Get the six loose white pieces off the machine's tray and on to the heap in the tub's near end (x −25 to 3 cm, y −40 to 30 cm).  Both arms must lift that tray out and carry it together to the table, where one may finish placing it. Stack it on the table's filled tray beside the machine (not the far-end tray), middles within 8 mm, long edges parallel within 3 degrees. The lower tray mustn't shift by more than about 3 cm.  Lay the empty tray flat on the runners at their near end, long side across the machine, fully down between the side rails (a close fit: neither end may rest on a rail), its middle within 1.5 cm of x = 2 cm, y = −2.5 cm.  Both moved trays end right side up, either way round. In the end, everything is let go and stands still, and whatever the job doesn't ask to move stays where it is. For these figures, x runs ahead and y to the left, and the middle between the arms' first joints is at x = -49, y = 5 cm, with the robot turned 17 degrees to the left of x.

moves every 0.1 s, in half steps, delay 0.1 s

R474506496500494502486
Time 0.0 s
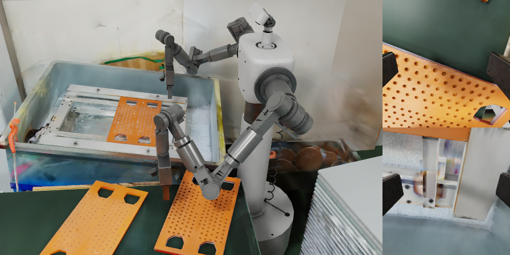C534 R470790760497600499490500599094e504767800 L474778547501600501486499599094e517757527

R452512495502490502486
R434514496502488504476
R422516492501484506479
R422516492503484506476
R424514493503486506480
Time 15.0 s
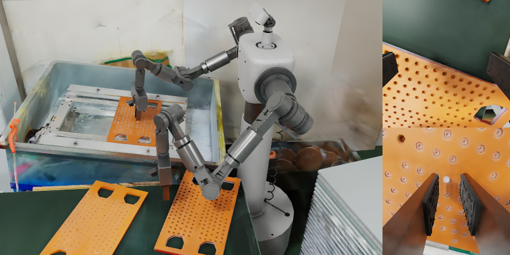C534 R430797706487599501467495594020e495761739 L474778547501600501486500599094e517757527

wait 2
R498516498
R498534496
R500530498
R500520500
R498510500498500500480
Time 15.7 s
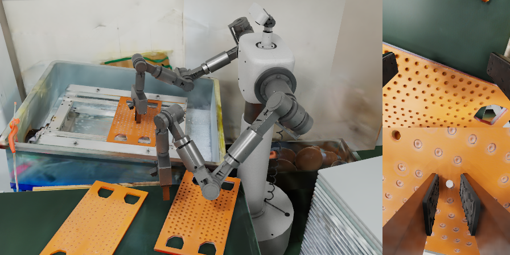C534 R430802705487599501466495594020e496762739 L474778547501600501486499599094e517757527

R500502500498500500480
R500500500
hold
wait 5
R524476496502488500496
R549452497504474500496
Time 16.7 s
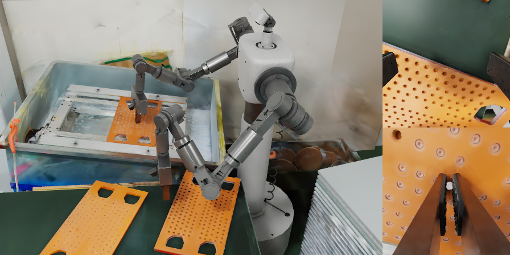C534 R431801705487599500464495593005e497763739 L474778547501600501486499599094e517757527

R573474493508440501496
R592502489510412499496
R599514490512406499496
R597512489512406501496
R597516491514406497496
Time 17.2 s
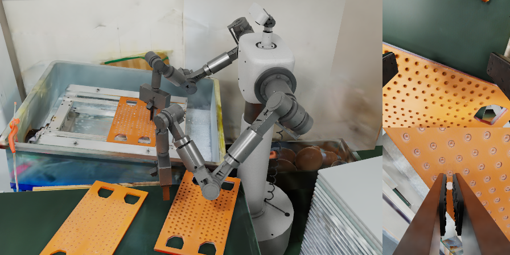C534 R453797702487599500413488547005e500770744 L474778547501600501486499599094e517757527

R595516491514406497496
R593518491514406497496
R595520489515404495496
R593522491517406496496
R591524491517406496496
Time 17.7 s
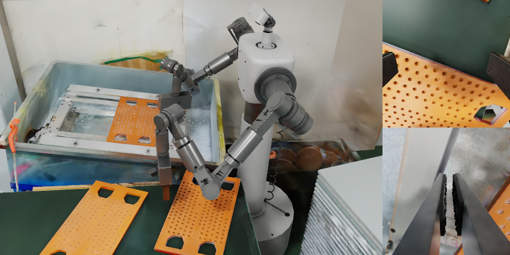C534 R479802699489599503410491457005e503775750 L474778547501600501486499599094e517757527

R589526491517406496496e491494511
R587530490518406496496e487490507
R567560494518418496496
R549590495517432494496
R520604500513456495496
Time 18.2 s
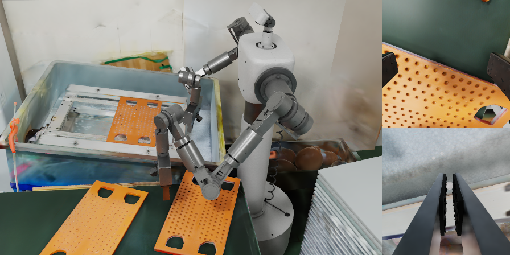C534 R501814696488599510474507404005e504776753 L474778547501600501486499599094e517757527

R498610502508476497496
R494598503508484497496
R496586504506486499496e545538508
R496550500502492500516e548538501
R502522500500502498516
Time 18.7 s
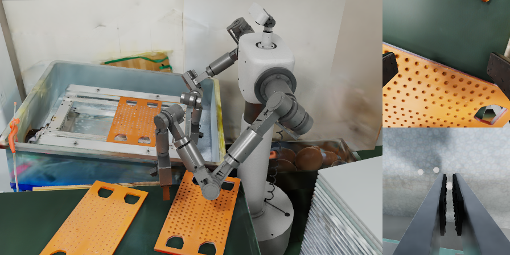C534 R501839696488598515497514401010e510782758 L474778547501600501486499599094e517757527

R500506500500500500505
Re508506497
Re508506497
hold
hold
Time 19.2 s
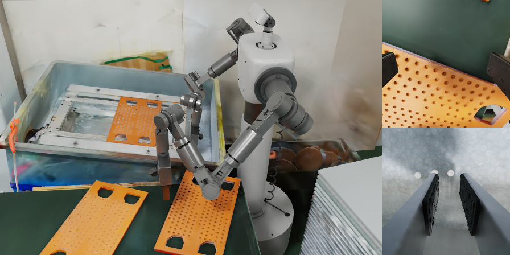C534 R501841697488598515496514401020e513785758 L474778547501600501486499599094e517757527

hold
R502464500498508500500
R506428499496514502500
R506398499494516503500
R508376497490520503500
R479384508485544505500
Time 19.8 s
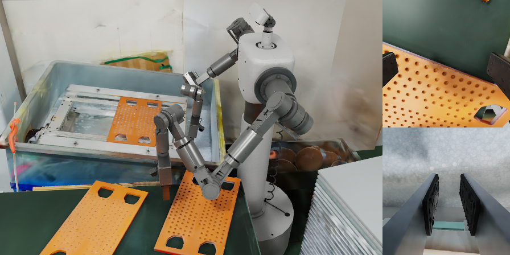C534 R502824697488598513485511402020e511782755 L474778547501600501486499599094e517757527

R475440508492534503500e476478494 Le500500500
R492488501498506500500e477482506 Le500500500
R473456509492532503500
R431442526485576505500
R406460533483592504500
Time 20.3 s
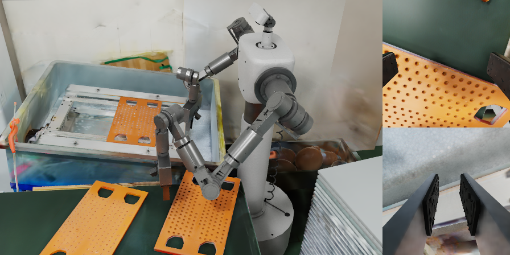C534 R495807699489599507451501413020e505777752 L474778547501600501486499599094e517757527

R402472537483594504500
R402474537483594504500
R402476537483596504500e484484519
R400478539485596505500e483482512
R400480539488594503500
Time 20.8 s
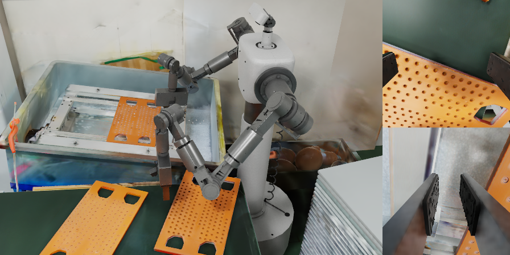C534 R469799709489599502401489487020e502774756 L474778547501600501486499599094e517757527

R402482539486596503500
R402484539488596503500
R402486539488594501500
R402488539488594501500
R402488537488594501500
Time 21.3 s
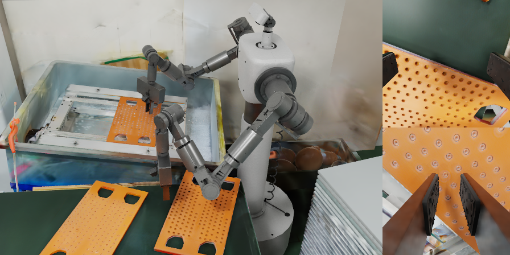C534 R442795720487599501432491573020e497768754 L474778547501600501486499599094e517757527

R417502524492562499500
R429512511498528500500
R461506504500510500500
R492500501
R500500500e505502490
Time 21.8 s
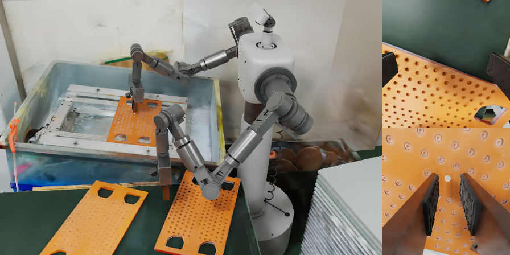C534 R424796725487599501466495594020e492760751 L474778547501600501486499599094e517757527

Re503502490
hold
hold
hold
hold
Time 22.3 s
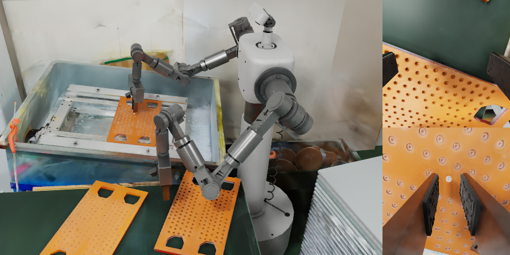C534 R424796724487599501466495594020e492760750 L474778547501600501486499599094e517757527

R498518498
R496538498
R498534498
R500522498
R500510500500500500480
R498502500500500500480
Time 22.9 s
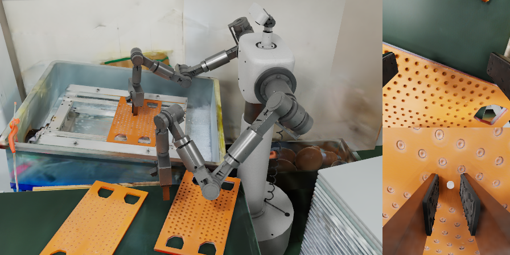C534 R424801724487599501466495594013e494763750 L474778547501600501486499599094e517757527

R502502500e505506494
R502494500
hold
hold
hold
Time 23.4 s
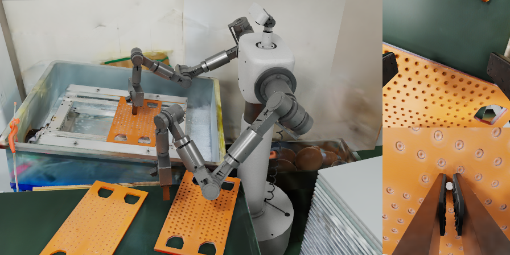C534 R423801724487599501466495594005e494763749 L474778547501600501486499599094e517757527

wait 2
R522476496500490500496
R545450494502480500496
R576472485508444501496
R601500476510412501496
R609514472512404499496
R605514474512404499496
